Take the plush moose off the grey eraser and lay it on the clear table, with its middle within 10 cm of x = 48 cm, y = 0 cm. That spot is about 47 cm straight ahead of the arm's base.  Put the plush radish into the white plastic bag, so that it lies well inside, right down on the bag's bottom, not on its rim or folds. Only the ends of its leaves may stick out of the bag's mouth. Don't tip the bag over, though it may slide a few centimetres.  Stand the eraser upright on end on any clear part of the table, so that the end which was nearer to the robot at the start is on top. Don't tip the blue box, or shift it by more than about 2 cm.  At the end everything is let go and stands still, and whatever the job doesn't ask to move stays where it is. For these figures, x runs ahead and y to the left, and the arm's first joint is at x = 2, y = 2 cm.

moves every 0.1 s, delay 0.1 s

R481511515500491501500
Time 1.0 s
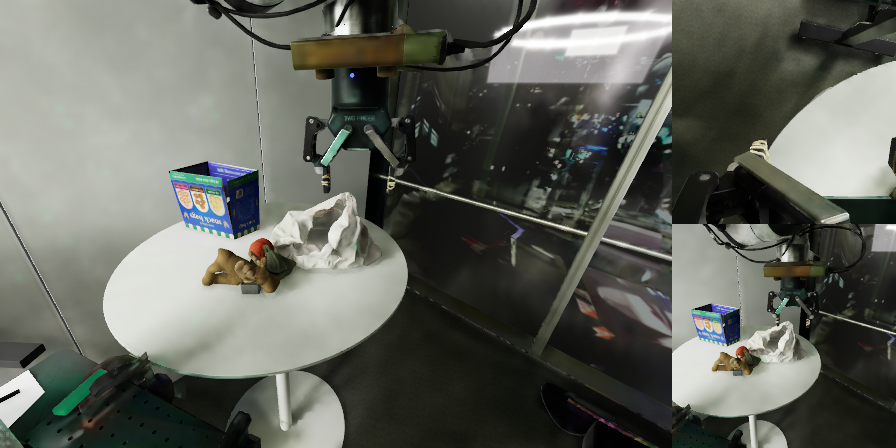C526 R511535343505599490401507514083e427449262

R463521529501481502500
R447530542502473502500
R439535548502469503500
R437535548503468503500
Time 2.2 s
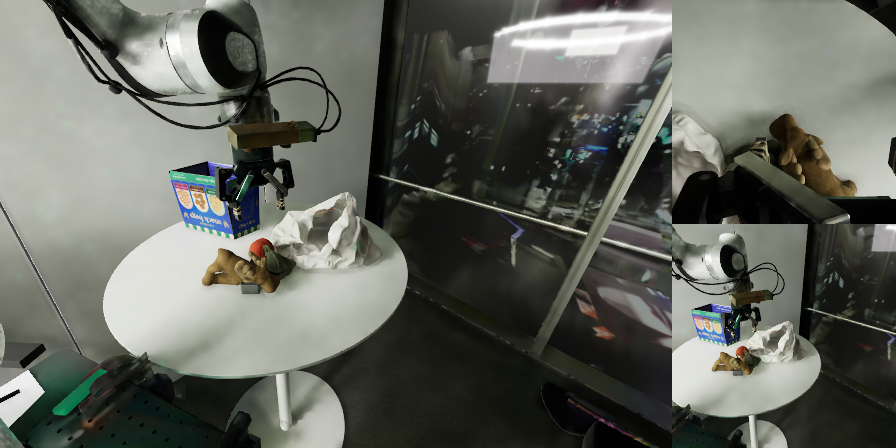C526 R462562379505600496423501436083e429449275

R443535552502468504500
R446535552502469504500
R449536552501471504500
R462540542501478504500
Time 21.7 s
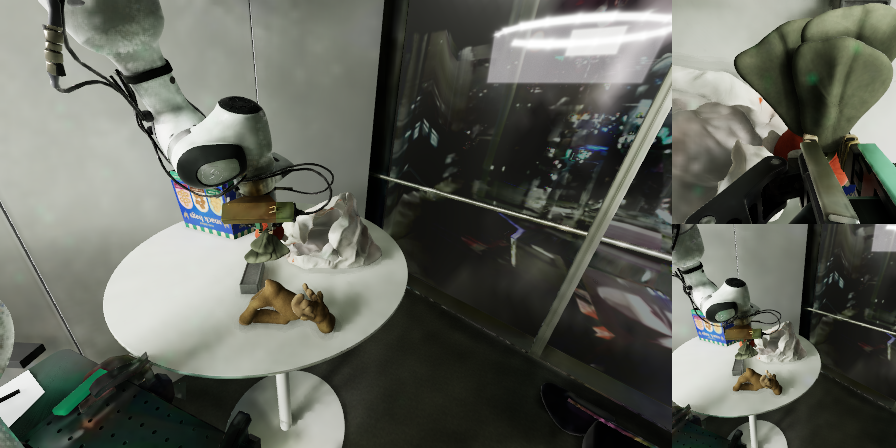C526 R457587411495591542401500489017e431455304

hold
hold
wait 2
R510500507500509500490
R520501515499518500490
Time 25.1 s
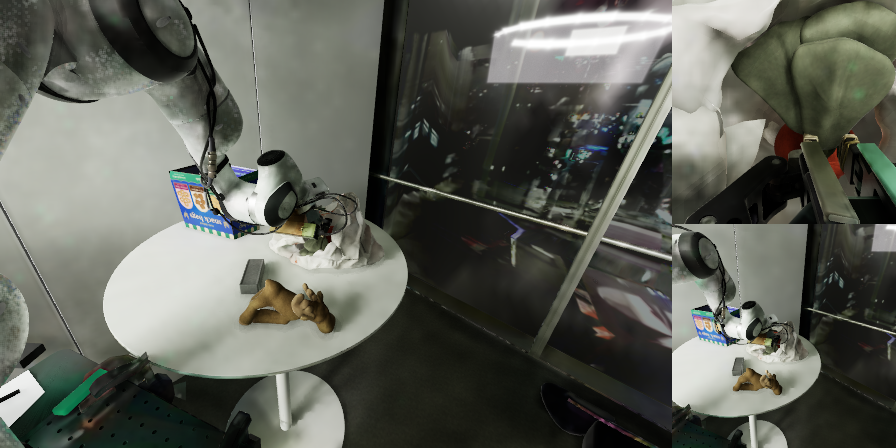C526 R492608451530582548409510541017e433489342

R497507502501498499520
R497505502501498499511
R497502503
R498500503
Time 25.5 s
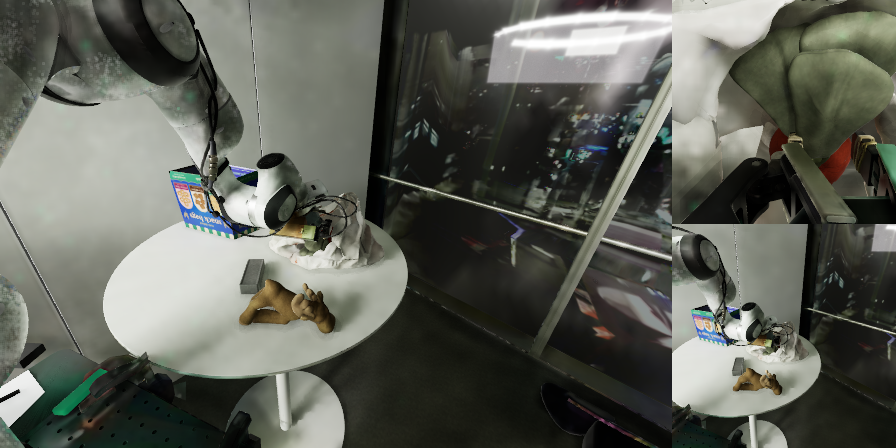C526 R492610451530582548409510540037e433490343

R498499502
R498499501
hold
hold
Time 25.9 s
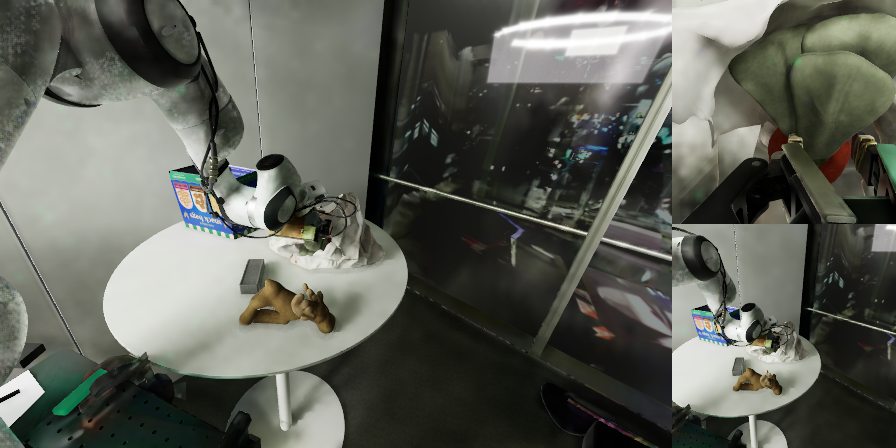C526 R492610451530582549409510539037e433490343

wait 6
R496489493
R492478487
R485466477498500502500
R479456468495500505500
R471447456488500511500
R465442446481500516500
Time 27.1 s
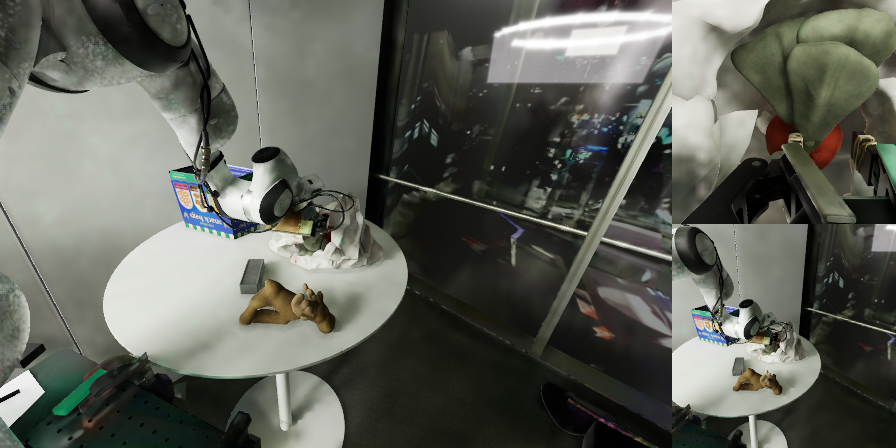C526 R488602449528583548408509539037e432483337

R458445437479496517540
R452450431479492516540
R444467423483483511540
R438483419486476507534
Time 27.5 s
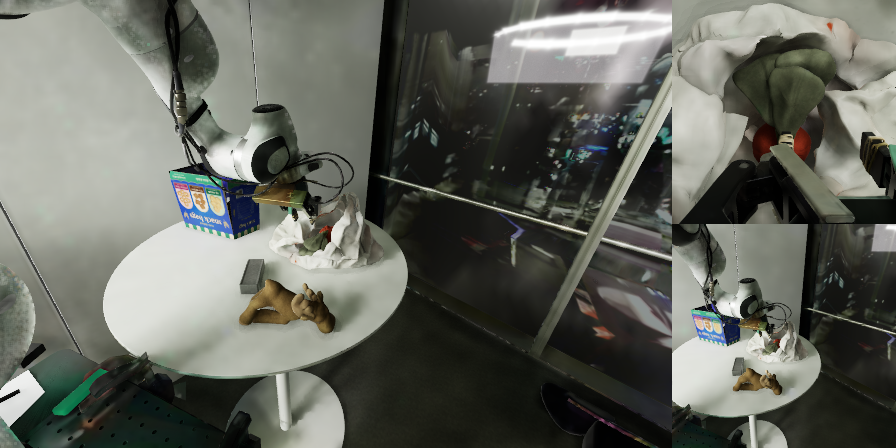C526 R478589438515593534405503532054e430469326

R435496418490472505525
R434503418491471504516
R443513427494478503506
R453521436496485502500
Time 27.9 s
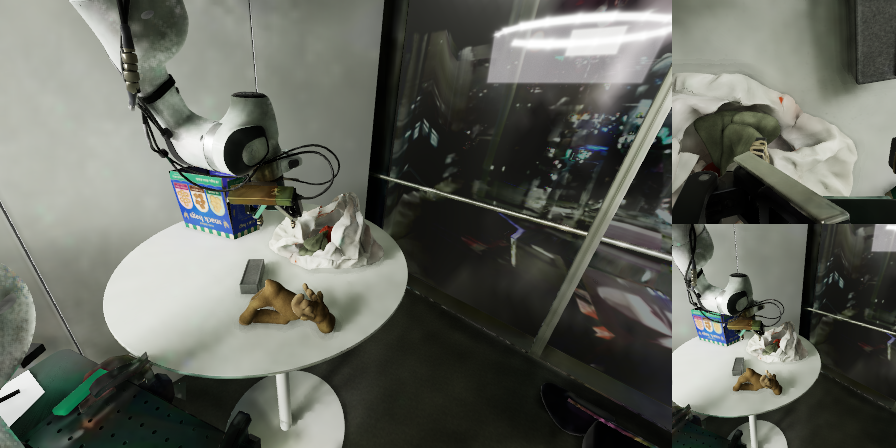C526 R461589419503596526400502505084e430460313

R463531446498492502500
R469538454500497501500
R480528467
R491516479
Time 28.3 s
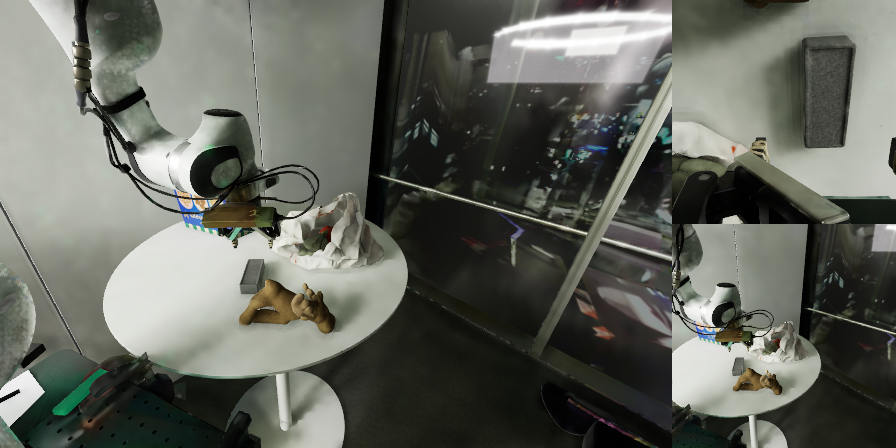C526 R449598405500597524400501494084e428457309

R499505489
R503500494
R503499495
R502499495
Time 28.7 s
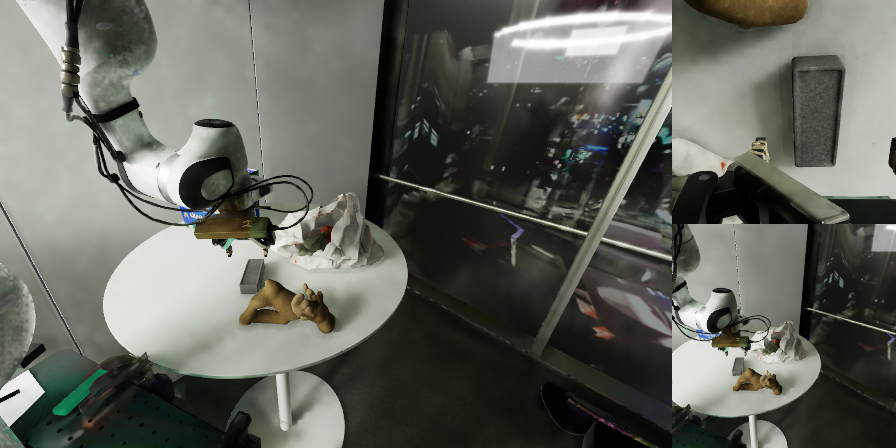C526 R447601402500597524400501493084e428457309

R501499495
R500499496
R500498497
R499498498
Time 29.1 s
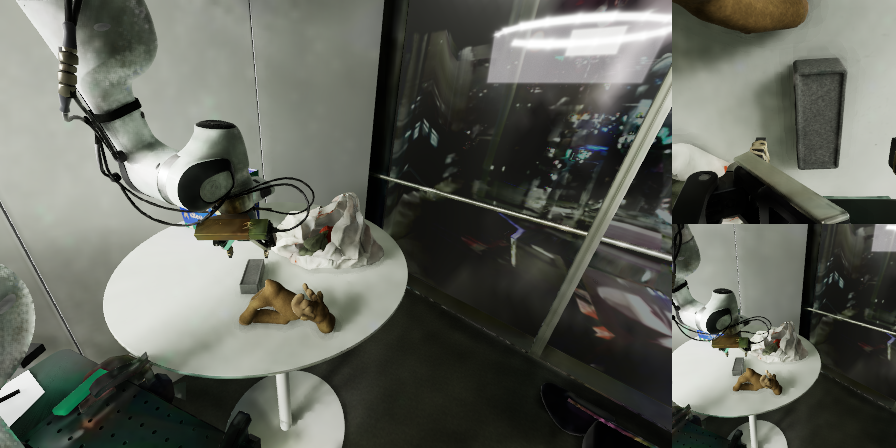C526 R448601402499597524400501495084e428457309

R499497498
R499497499
R499498499
hold
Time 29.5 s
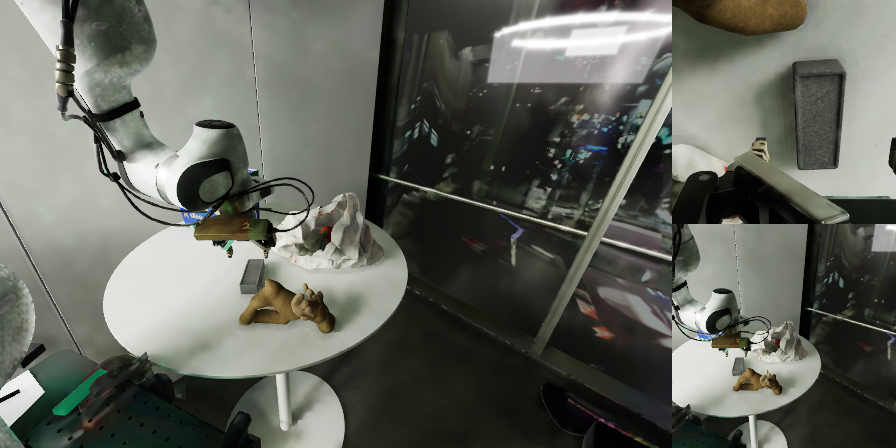C526 R448601401499597524400501495084e428457309

hold
hold
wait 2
R499515500499498500500
R499529500499496500500
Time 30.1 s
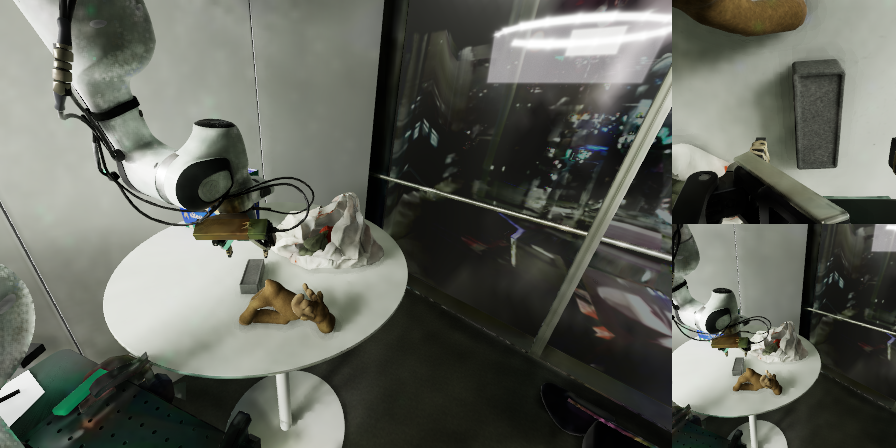C526 R447601401499597525400500495084e428457309

R499542501499495500500
R501551502499495500500
R503552504499497500500
R503548507500498500500
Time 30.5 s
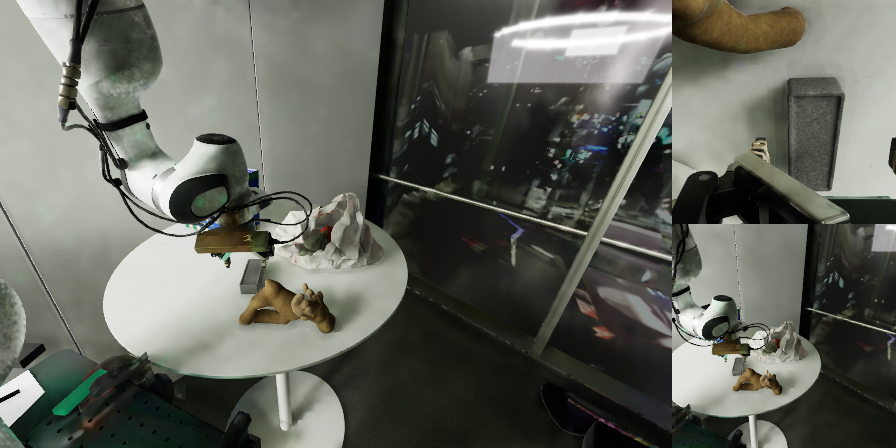C526 R446609399498597524400500490084e429460314

R502540511
R501533512
R501523512
R500516511
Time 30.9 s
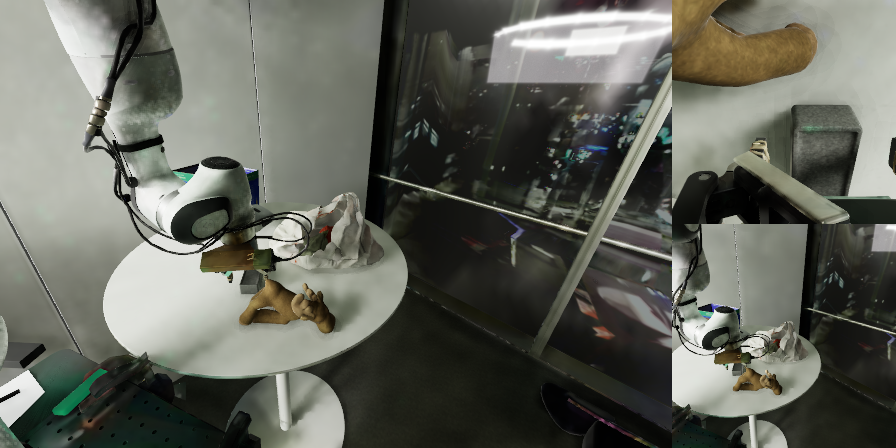C526 R447619398498597523401501488084e433465321

R500510511501500501460
R500508510501500501460
R500507509500500501460
R500507508500501500460
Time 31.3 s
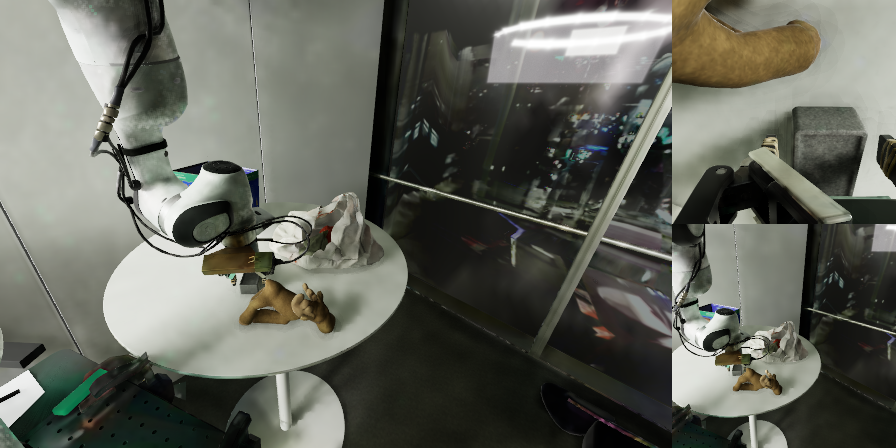C526 R447620399498597524401500488065e434467323

R500507507500501500460
R500507505500501500460
R500507502500500500460
R500506501500500500460
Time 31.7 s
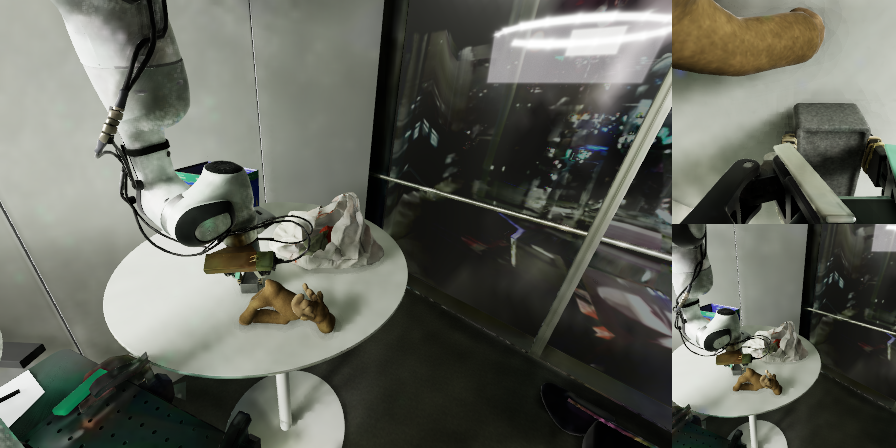C526 R447620401497597524401500488046e434467324

R500506501500500500460
R500506501
R500506501
R500506501
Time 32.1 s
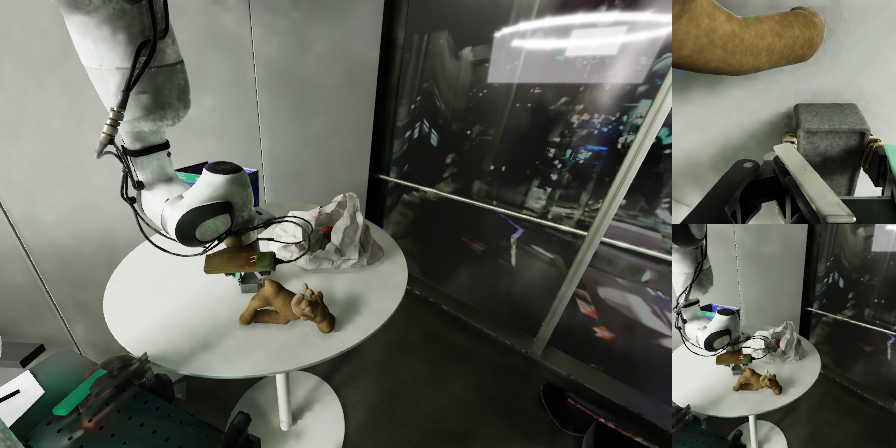C526 R447621401497597524401500488046e434468324

R500506500
R500506500
R500506500
R499506500
R500506500
R500506500
R500506500
R500506500
R500506500
R500491501494500499490
R500488501494500499490
R500471502488499498490
R497463499481496494490
R495457496476493490490
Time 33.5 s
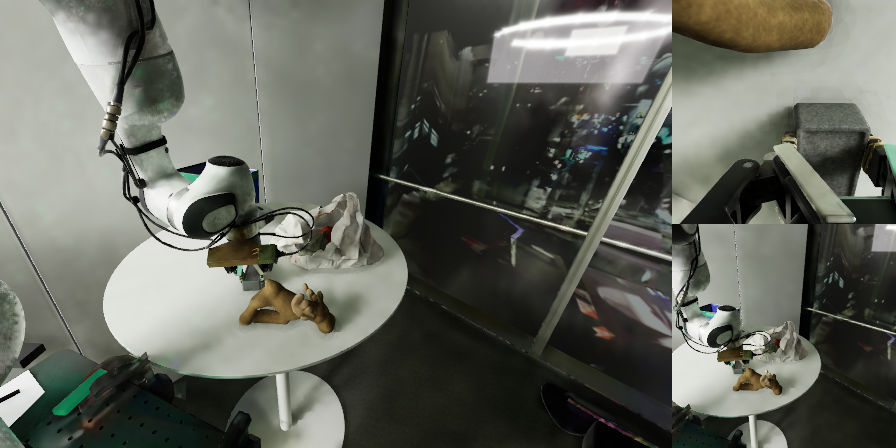C526 R448619402499598518401502486046e428467324

R492459493472490485490
R492465490469488482490
R495471489467487479490
R500475491466486476490
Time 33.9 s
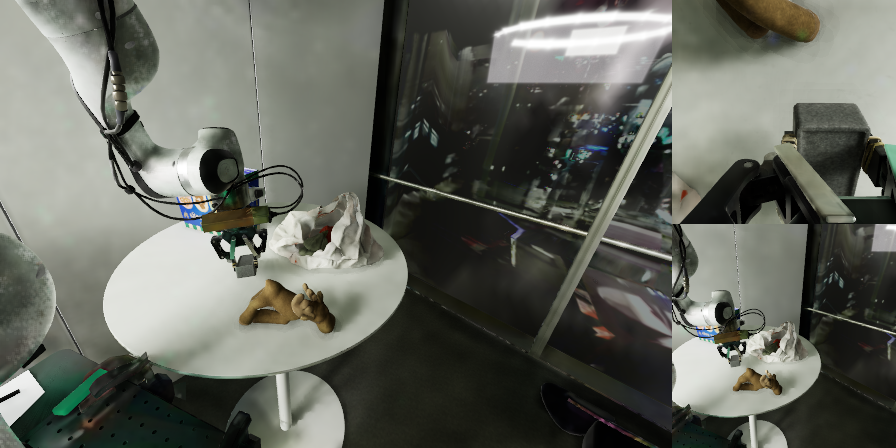C526 R444608401511599490405507470046e418465321

R505478494466485474490
R507480497466485473490
R508480499466484472490
R507479501466483472490
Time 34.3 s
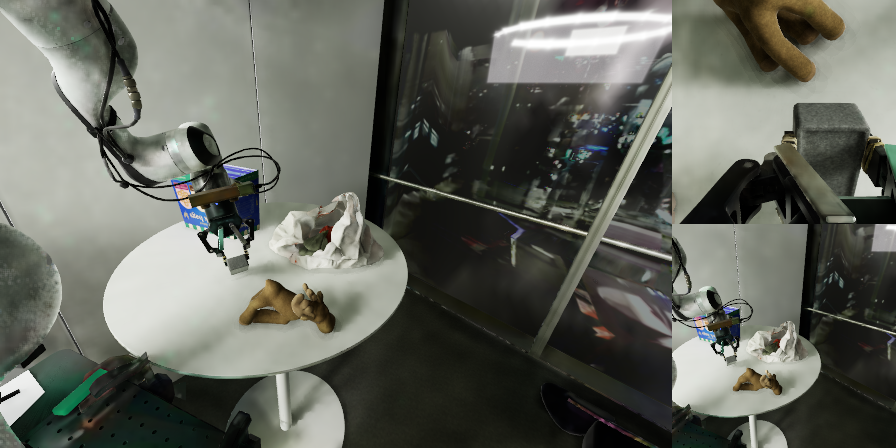C526 R441602397534586462415512449046e410472327

R506477503466482473490
R506475505466481473490
R505473506467481474490
R504471507468482474490
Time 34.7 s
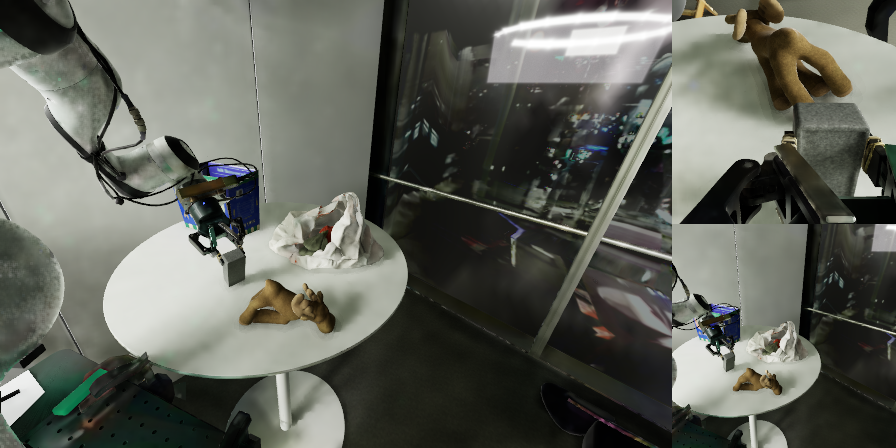C526 R439598395560559446429508430046e399486335

R504478507474485477490
R504485508480488480490
R505496509488493485490
R507503509494497489490
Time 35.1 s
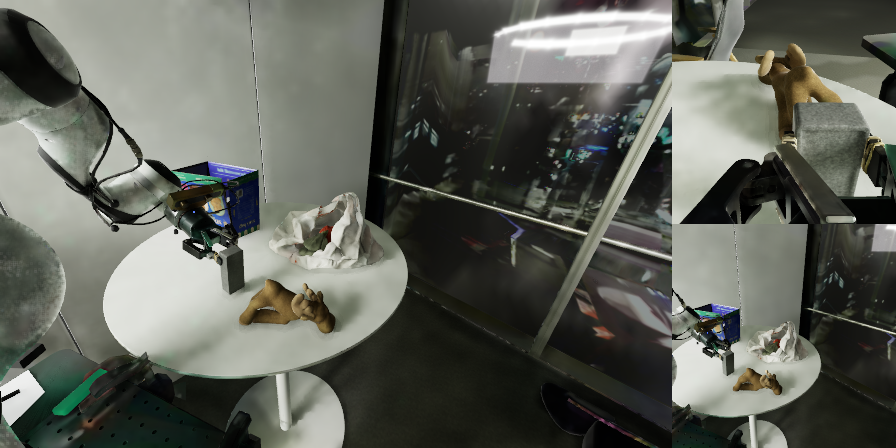C526 R438598395577532445443498418046e391501340

R507498509498499492490
R507495508500500495490
R508495507501500496490
R509495507502500496490
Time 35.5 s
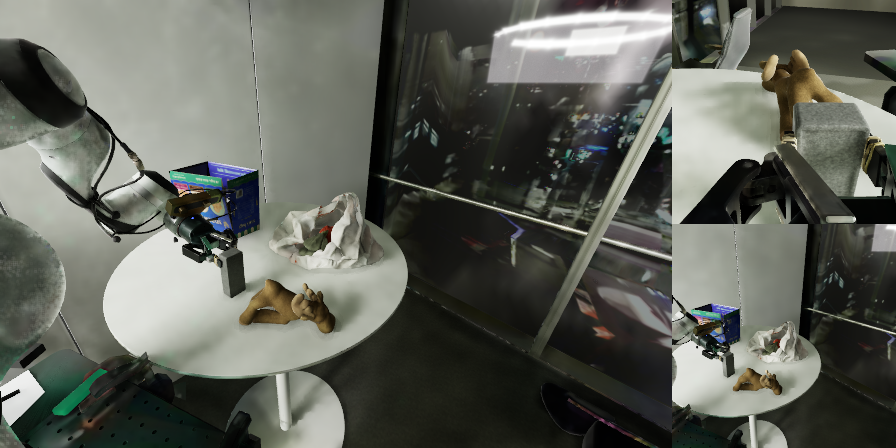C526 R438599395580526445444496417046e389507341

R509495506502500496490
R509495506502500496490
R509495506502500496490
R509495506502500496490
R510498507503500496490
R511501508503500495490
R511502508503500495490
R512504509503500495490
R513507509504499494490
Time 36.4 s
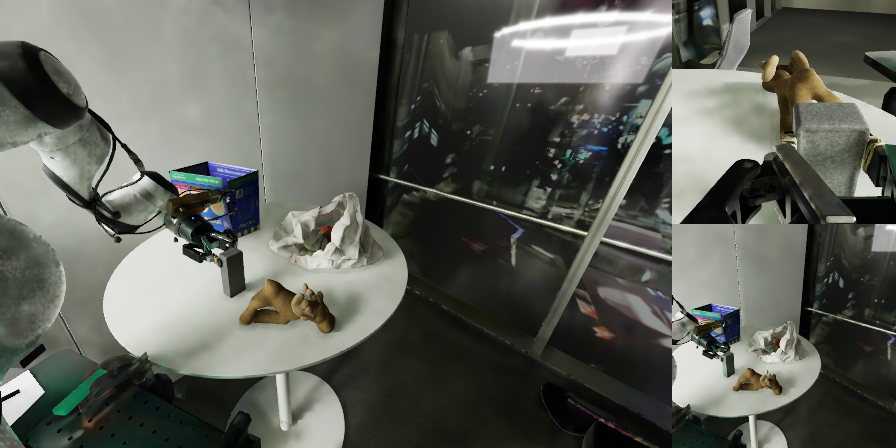C526 R438599396580525445444496417046e389508341

R500500500500500500490
hold
R500499500
R500498500
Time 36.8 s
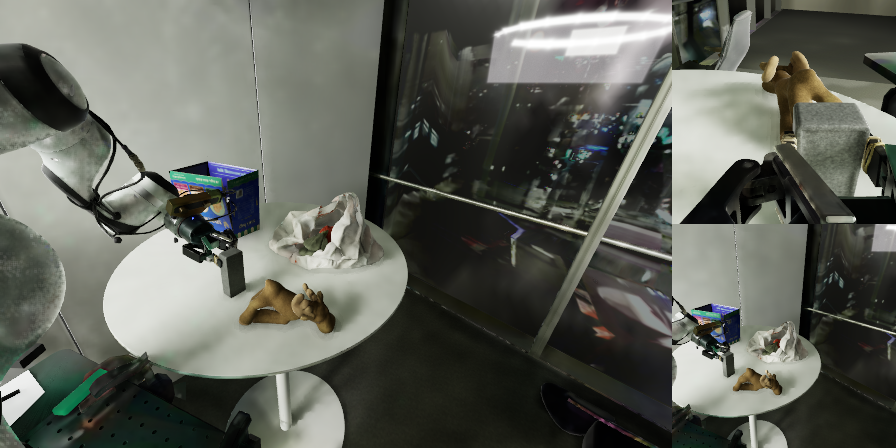C526 R438599396580525445444496417046e389508342

R501497501
R501496501
R501495501
R501495501
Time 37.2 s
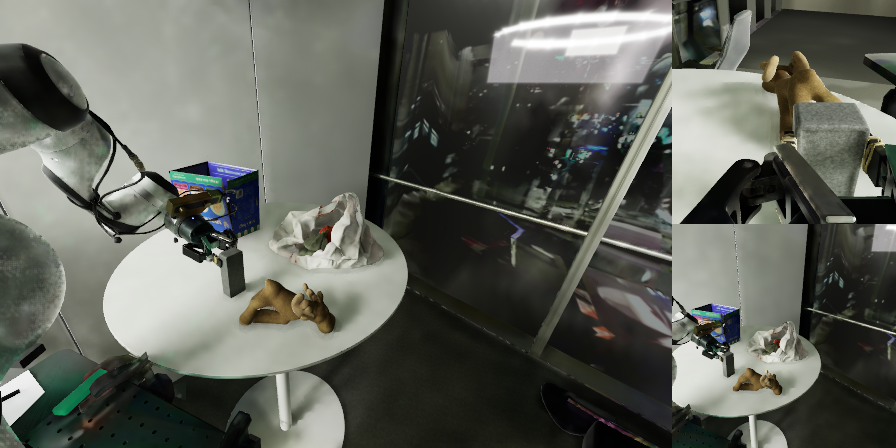C526 R438599396580525445444495417046e389508342

R501495501
R501495501501500499538
R501495501501500499538
R501495501501500499538
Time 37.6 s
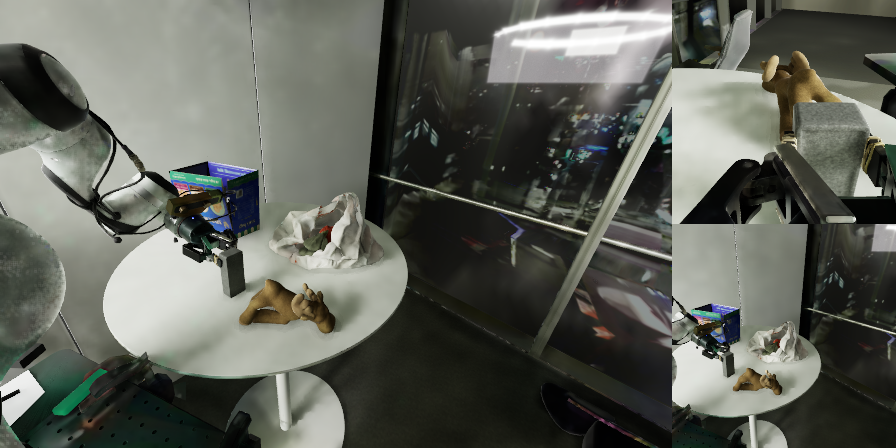C526 R438599396580525445444495417050e389508342

R503492502502501498530
R504490503502500498520
R504490503502500498512
R502491502502500498500
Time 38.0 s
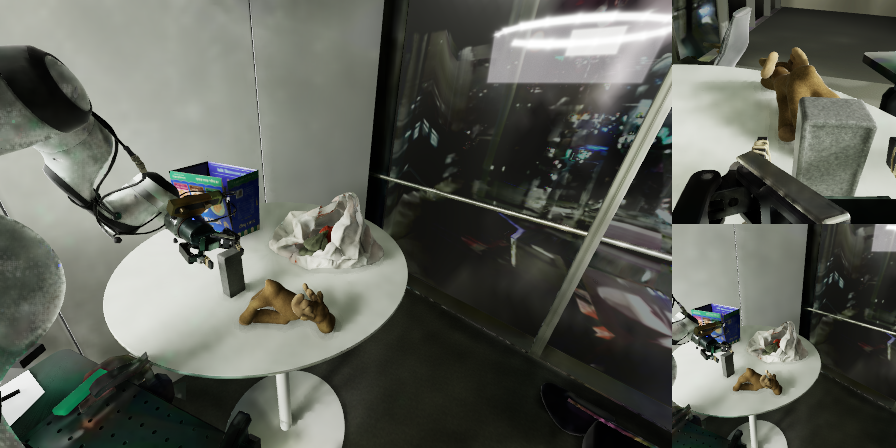C526 R438600396579525445444494417082e390508342

R500493500
R499495499
R499497497
R500498497
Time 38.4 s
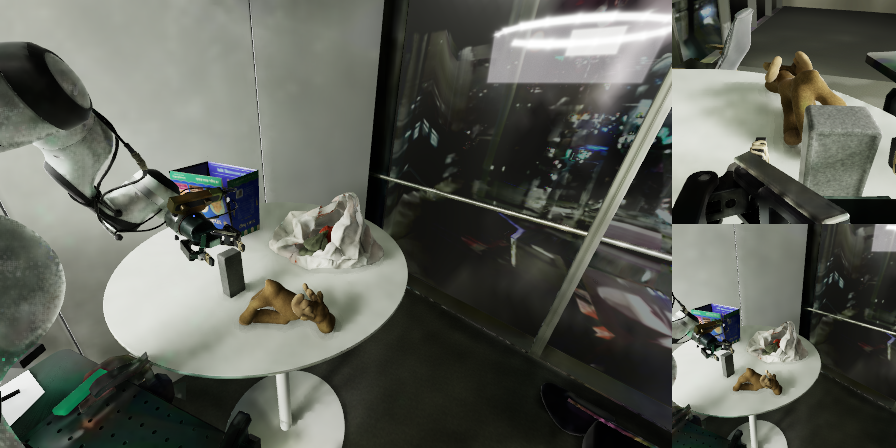C526 R438598397580526445444496417084e390507342

R500499497
R500500497
R500500498
R491493504
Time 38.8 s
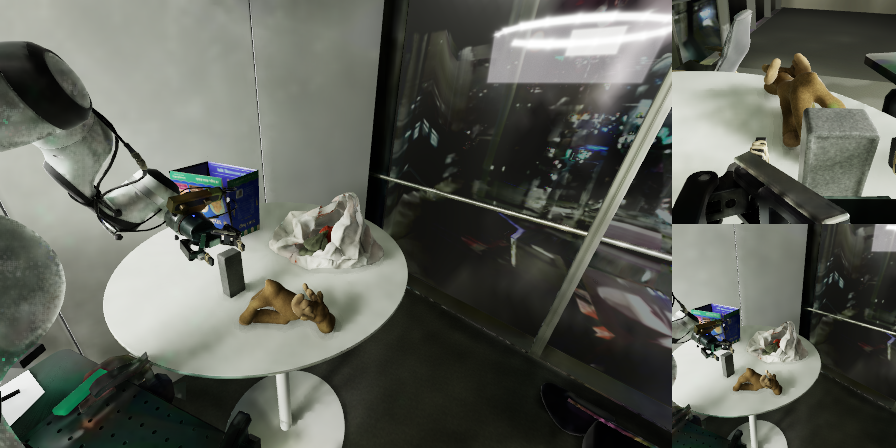C526 R438598397580525445444496417084e390507342

R482486511
R476472516
R474462520
R477450519
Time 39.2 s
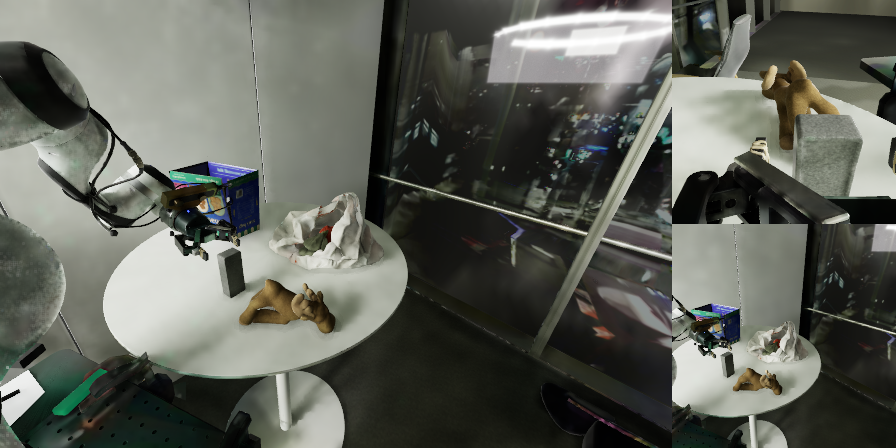C526 R434593398580524445444498417084e390507341

R480443518
R487458513
R493476509
R498493506
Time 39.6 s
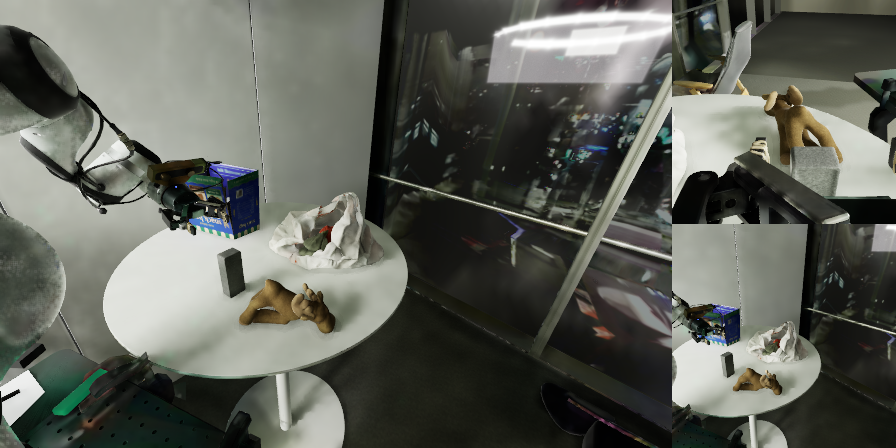C526 R428578401580525445443499418084e389503340

R501501505497499501500
R501504504497499501500
R501504504
R501503505
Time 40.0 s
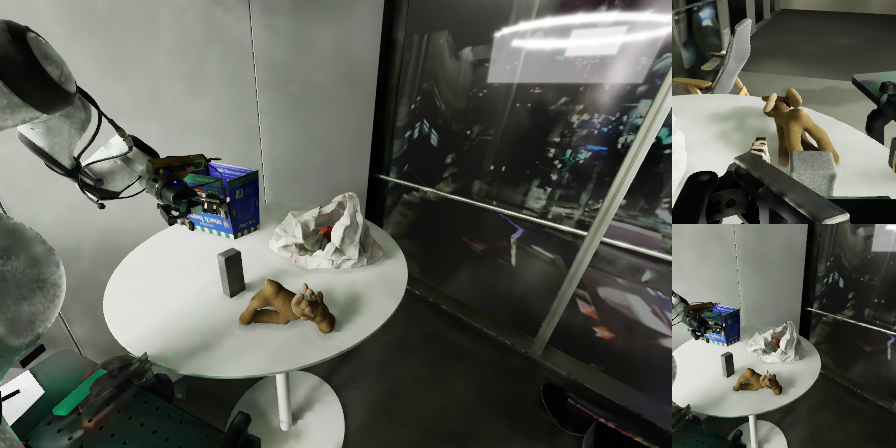C526 R428577402579525445444497417084e389502339

R500502505
R500501504
R499500502
hold
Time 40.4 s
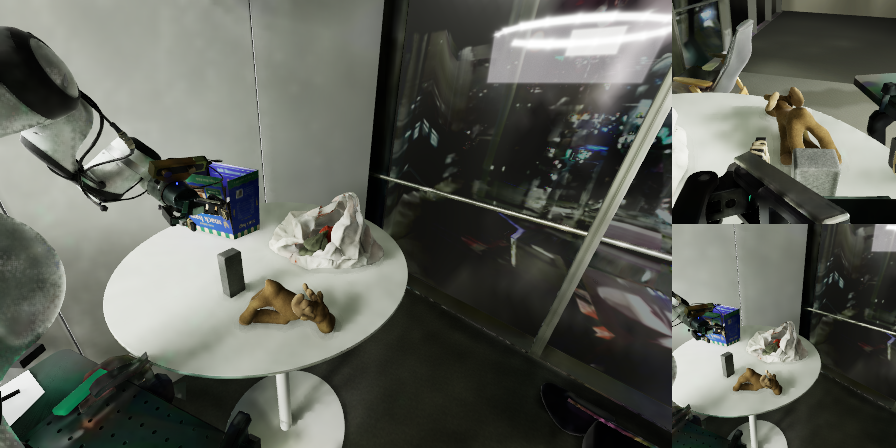C526 R428577403580525445444496417084e389504340

hold
hold
hold
hold
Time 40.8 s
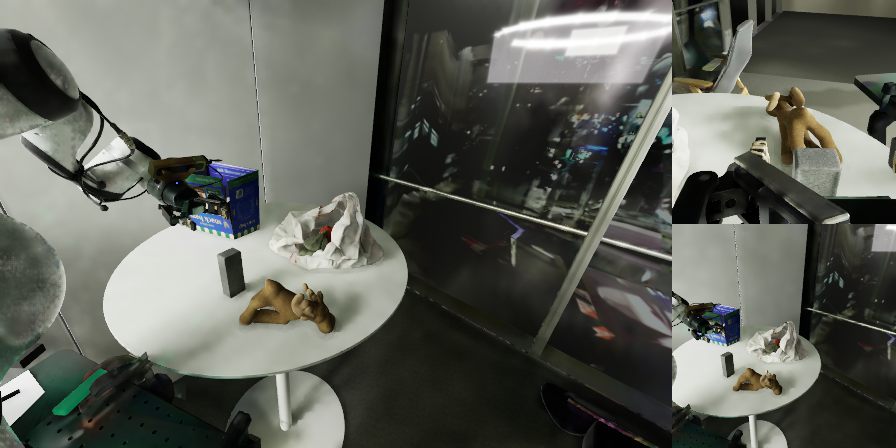C526 R428577403580525445444496417084e389504340

hold
hold
hold
hold
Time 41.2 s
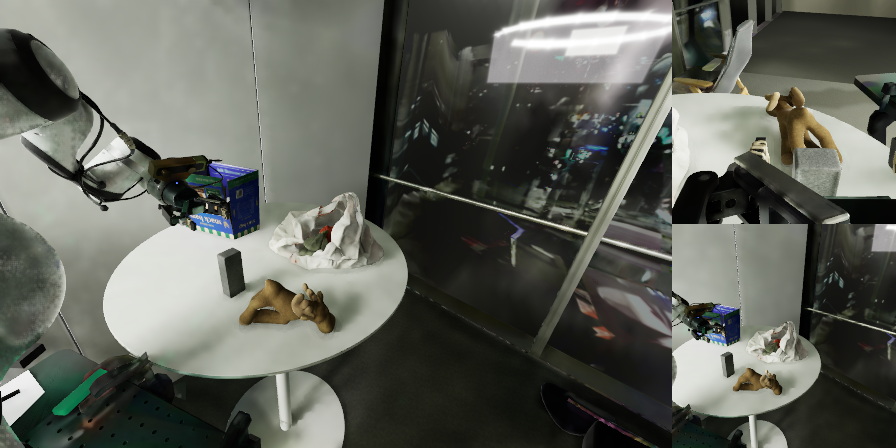C526 R428577403580525445444496417084e389504340

hold
hold
hold
hold
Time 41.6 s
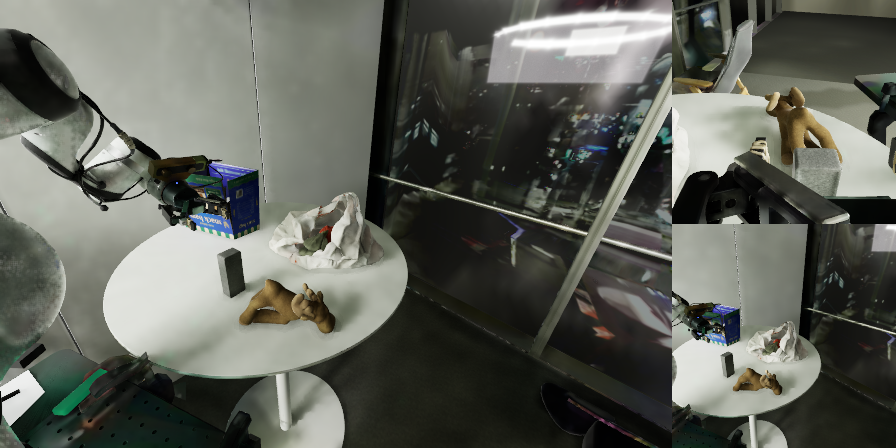C526 R428577403580525445444496417084e389504340

hold
hold
hold
hold
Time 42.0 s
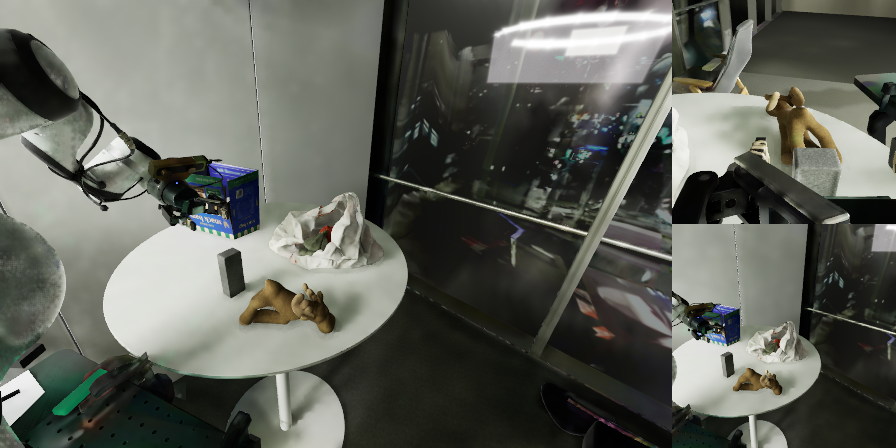C526 R428577403580525445444496417084e389504340

done
